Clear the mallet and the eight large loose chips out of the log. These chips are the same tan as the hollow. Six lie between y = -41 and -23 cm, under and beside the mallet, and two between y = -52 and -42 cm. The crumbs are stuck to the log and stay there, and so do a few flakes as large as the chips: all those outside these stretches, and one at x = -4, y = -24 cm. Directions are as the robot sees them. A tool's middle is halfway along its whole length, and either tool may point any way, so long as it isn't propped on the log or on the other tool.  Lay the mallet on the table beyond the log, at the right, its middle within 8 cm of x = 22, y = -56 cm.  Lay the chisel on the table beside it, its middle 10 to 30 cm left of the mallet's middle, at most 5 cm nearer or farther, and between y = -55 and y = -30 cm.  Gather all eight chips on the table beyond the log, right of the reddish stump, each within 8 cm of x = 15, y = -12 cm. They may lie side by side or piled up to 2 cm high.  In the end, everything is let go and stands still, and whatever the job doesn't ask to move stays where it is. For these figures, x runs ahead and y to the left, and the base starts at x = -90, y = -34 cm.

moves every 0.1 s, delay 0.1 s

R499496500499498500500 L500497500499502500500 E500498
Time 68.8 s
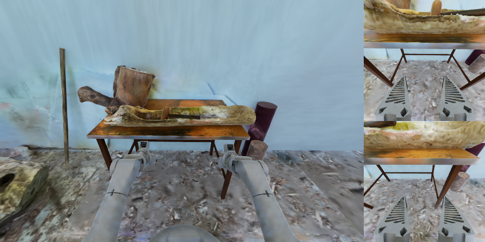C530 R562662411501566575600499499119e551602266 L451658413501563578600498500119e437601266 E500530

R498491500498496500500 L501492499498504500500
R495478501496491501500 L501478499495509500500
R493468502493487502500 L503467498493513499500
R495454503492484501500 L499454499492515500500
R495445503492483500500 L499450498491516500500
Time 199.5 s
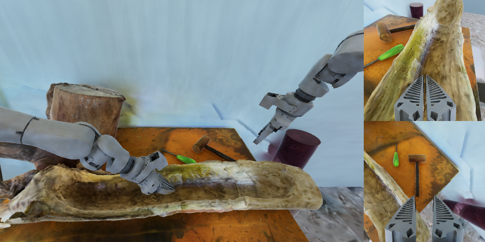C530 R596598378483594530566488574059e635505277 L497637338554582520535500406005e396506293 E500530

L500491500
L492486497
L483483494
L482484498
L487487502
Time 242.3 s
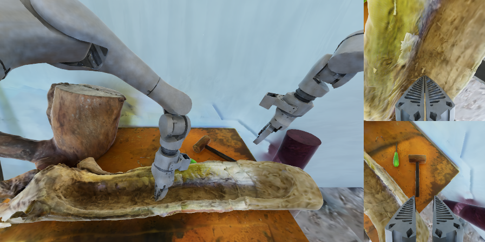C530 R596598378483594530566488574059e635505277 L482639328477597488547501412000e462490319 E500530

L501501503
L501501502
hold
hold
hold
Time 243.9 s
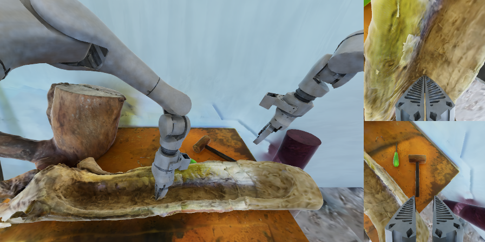C530 R596598378483594530566488574059e635505277 L482640329478597489547501412000e462491319 E500530

L505500504
L507500505
L507500505
L506500502
L505500501
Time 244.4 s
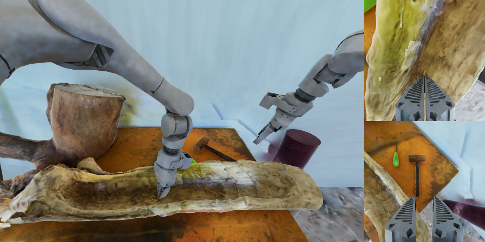C530 R596598378483594530566488574059e635505277 L484640331478597490547501412000e465491319 E500530

L504499500
L504499500
L505499500
L504499500e509497497
L505499500e509496497
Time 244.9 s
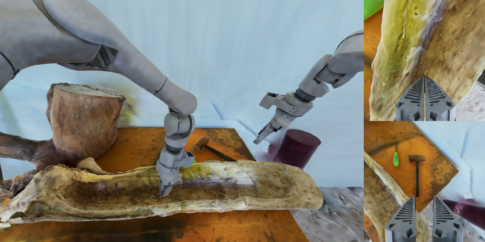C530 R596598378483594530566488574059e635505277 L486640332478597490547501412000e467491319 E500530

L506499503
L506499503
L505499501
L506499501
L505500500
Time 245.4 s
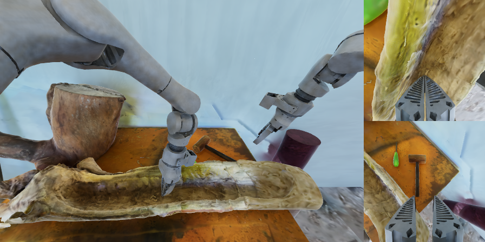C530 R596598378483594530566488574059e635505277 L489639334478597490547502412000e471491318 E500530

L505500500
L506500500e509498497
L507500500e510497496
L505500500
L504501500
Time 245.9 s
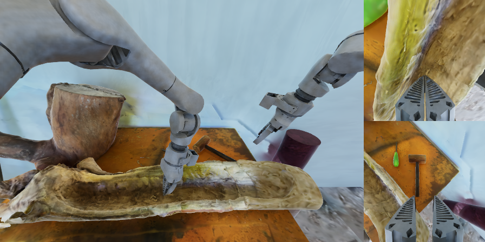C530 R596598378483594530566488574059e635505277 L490639334477597489547501412000e473491317 E500530

L504501500
L504500500
L504500500
L504501500
L503501500
L503500500
L504500500
L504501500
L504501500
L504500500
L504500500
L503499500500502499500
L503498500500504500500
L502495500500509503500
L500493500499513505500
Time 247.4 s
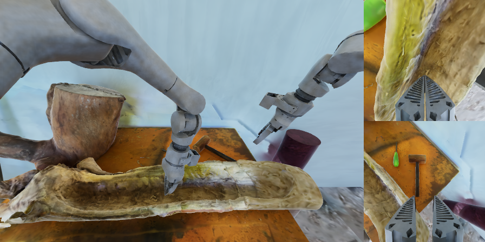C530 R596598378483594530566488574059e635505277 L491639335477597491543502410000e475491316 E500530

L501493500499516506508
L501494499498517507508e524501491
L503496499498517507516e526501489
L504496502499515506512
L502498501500509504507
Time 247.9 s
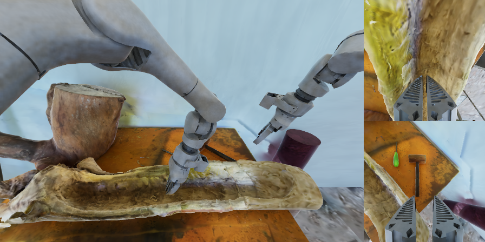C530 R596598378483594530566488574059e635505277 L493636335466594497516503401012e484492313 E500530

L500501499500504502500
L500503499499503502500
L500504499e510502495
L500504498e509500495
L502502501
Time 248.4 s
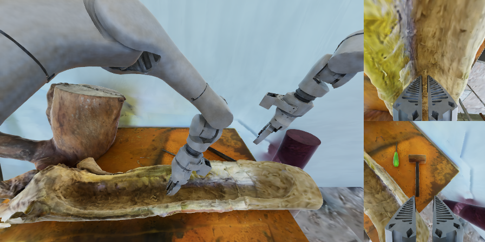C530 R596598378483594530566488574059e635505277 L493637335462593499508503400016e488493312 E500530

L502502499
L501502499
L501502499
L501502498
L501501498
L501501498
L500501498
L500501498
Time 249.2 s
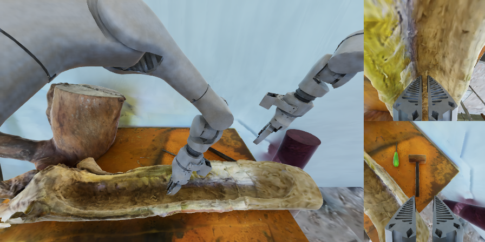C530 R596598378483594530566488574059e635505277 L493638336462593499508503400016e489493311 E500530

hold
hold
hold
L501501499
L503501498
L502501499
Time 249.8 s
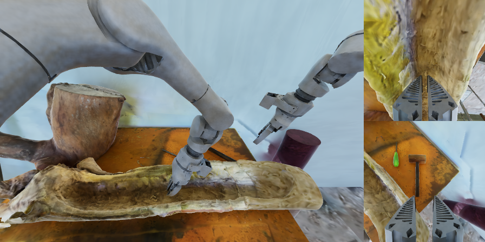C530 R596598378483594530566488574059e635505277 L493638335462593499509502400016e489493311 E500530

L501501500
L501501501
L501502501
hold
L500501501
L500501501
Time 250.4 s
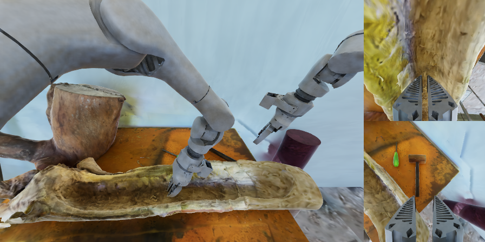C530 R596598378483594530566488574059e635505277 L494639335462593499509502400016e490494311 E500530

hold
L500501501
L500502501
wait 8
L500502500
L500502500
L500502500
L500502500
hold
hold
L500502500
hold
L500502500
hold
hold
L500502500
hold
hold
hold
L500502500500500500495
L500502500500500500495
L500501501501501500495
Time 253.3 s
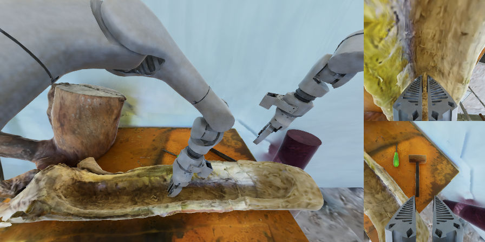C530 R596598378483594530566488574059e635505277 L494639335462593499509502400013e490494311 E500530

L500500500500500500495
L500500501500500500495
L499500501500500500496
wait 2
L499500501500501500509
hold
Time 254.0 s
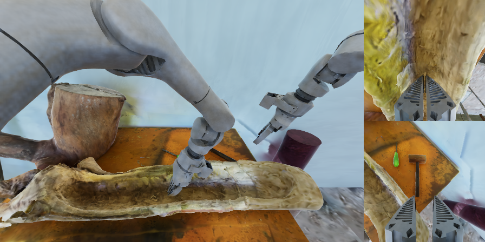C530 R596598378483594530566487574059e635505277 L494639335462593499509503400005e490494311 E500530

hold
hold
hold
L501499501
L501498501
L500497500
